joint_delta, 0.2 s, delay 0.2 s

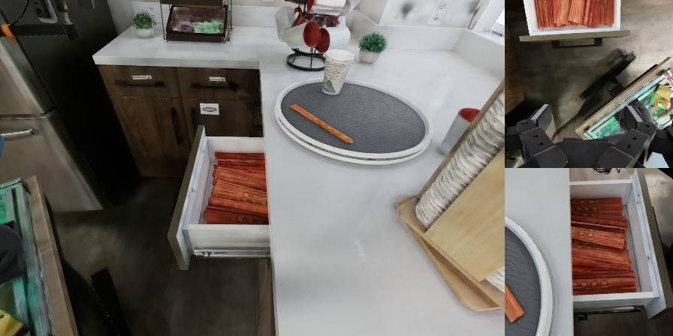R joints -205 -113 100 -73 -90 17, 329 -4 320, -4 3 -100, -67 -75 1, 85. Camera 277 -500 407, 47 56 -69, 78 -62 3

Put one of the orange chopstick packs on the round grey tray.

R500561532403519516500
